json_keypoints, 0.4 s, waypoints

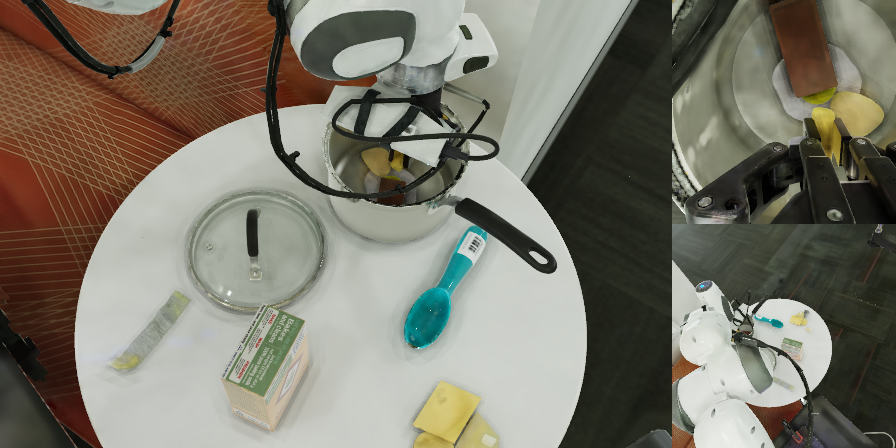R 709 -245 45, 1 1 -100, -36 93 0, 16. Camera 253 -644 875, 34 39 -86, 75 -66 0
{"arm": {"points": [707.9, -246.2, 165.2, 715.4, -262.1, 45.1, 702.7, -228.9, 45.2]}}

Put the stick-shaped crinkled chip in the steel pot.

{"arm": {"points": [706.9, -247.6, 166.6, 709.7, -256.7, 46.5, 702.9, -237.9, 46.6]}}
